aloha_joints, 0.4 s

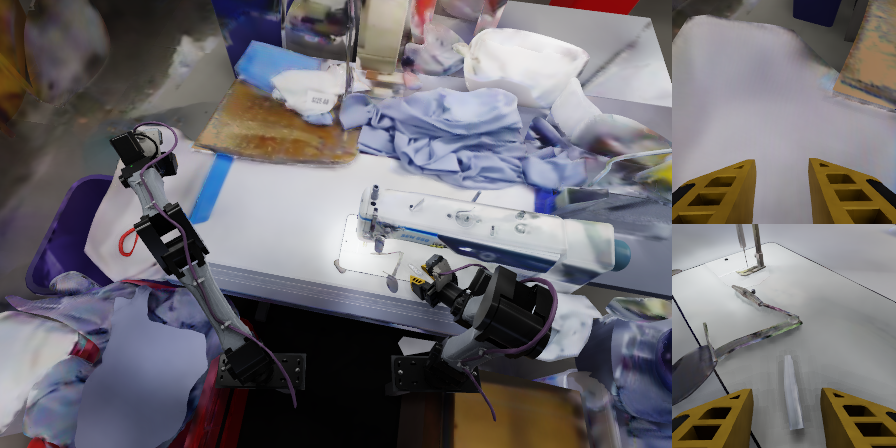R joints -29 95 9 31 -58 -51, 252 -191 104, 68 60 -43, 66 -75 -1, 37. L joints 35 151 132 -27 18 17, 569 553 158, 72 13 -68, 19 -98 0, 28. Camera -84 41 1045, 46 0 -89, 2 -100 1
[0.616, 2.632, 2.310, -0.477, 0.316, 0.300, 0.30, -0.514, 1.656, 0.154, 0.533, -1.018, -0.887, 0.40]

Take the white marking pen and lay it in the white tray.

[0.616, 2.632, 2.310, -0.477, 0.316, 0.300, 0.32, -0.493, 1.652, 0.164, 0.536, -0.964, -0.848, 0.34]
